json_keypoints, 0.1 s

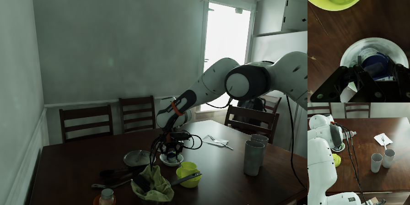R 673 -231 47, -10 -8 -99, 79 60 -13, 48. Camera 202 573 563, 59 -78 -21, -79 -61 3
{"arm": {"points": [685.4, -222.2, 165.6, 646.8, -251.8, 50.8, 700.1, -211.1, 42.3]}}

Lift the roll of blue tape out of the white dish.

{"arm": {"points": [686.0, -222.0, 165.4, 662.9, -239.9, 48.2, 684.8, -223.2, 44.6]}}
